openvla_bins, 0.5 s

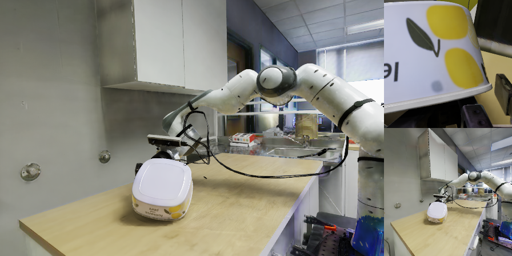R -162 169 718, -31 27 -91, -95 -9 30, 28. Camera 295, -4 -100 -6

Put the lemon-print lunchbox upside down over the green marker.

139 145 153 148 131 106 80
